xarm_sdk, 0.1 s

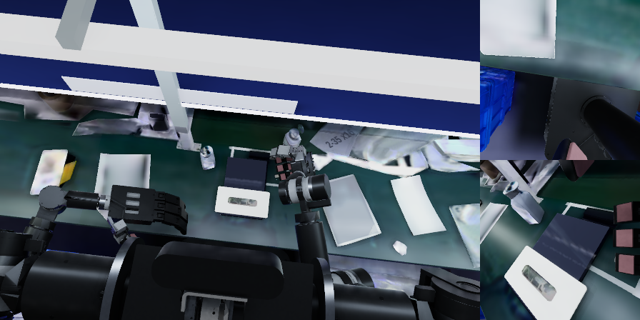R 498 -117 139, 90 38 -23, -18 -15 -97, 75, tips -29 90 163, -12 167 192, -15 192 169, -14 211 140. L 187 295 162, -79 -47 -39, -60 48 64, 117, tips -32 -93 162, 55 -217 211, 50 -243 185, 42 -260 153. Camera 22 -24 1405, 34 2 -94, 11 -99 2
right.set_servo_cartesian([498.3, -117.4, 139.2, -103.1, -3.6, -66.1])
right.set_gripper_position(546)
right.move_thumb(-29.4, 89.6, 162.9)
right.move_index(-11.7, 167.3, 191.7)
right.move_middle(-15.3, 192.5, 168.8)
right.move_ring(-13.5, 210.9, 139.6)
left.set_servo_cartesian([186.7, 294.7, 162.4, 121.4, -41.5, -81.4])
left.set_gripper_position(816)
left.move_thumb(-32.5, -92.8, 162.1)
left.move_index(54.9, -217.1, 210.9)
left.move_middle(49.8, -242.5, 184.8)
left.move_ring(42.0, -259.9, 152.9)

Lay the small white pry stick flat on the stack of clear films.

right.set_servo_cartesian([514.6, -120.8, 132.3, -100.7, -3.1, -72.6])
right.set_gripper_position(544)
right.move_thumb(-29.1, 89.3, 163.6)
right.move_index(-12.1, 167.0, 191.5)
right.move_middle(-15.7, 192.1, 168.5)
right.move_ring(-14.0, 210.4, 139.2)
left.set_servo_cartesian([186.7, 294.5, 162.4, 121.4, -41.5, -81.4])
left.set_gripper_position(814)
left.move_index(55.5, -217.3, 210.9)
left.move_middle(49.7, -242.5, 184.8)
left.move_ring(41.2, -259.6, 152.8)
